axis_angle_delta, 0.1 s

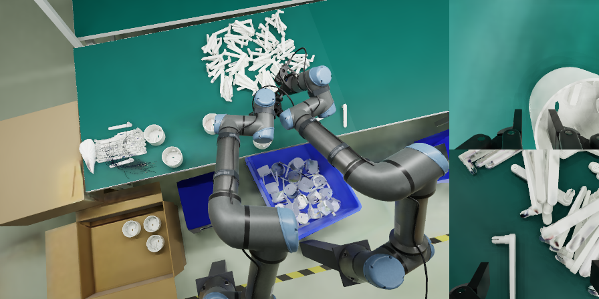R 823 -137 102, 33 37 -87, 74 -67 0, 88. L 662 -30 52, -8 -2 -100, -93 -36 8, 25. Camera 287 215 1231, 26 -6 -96, -21 -98 0

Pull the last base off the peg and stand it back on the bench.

right position: 0.0 0.0 0.0; rotation: -0.13 0.98 0.13 0.1
left position: 0.1 -0.1 0.2; rotation: -0.17 -0.98 -0.10 0.1; gripper: 2.5
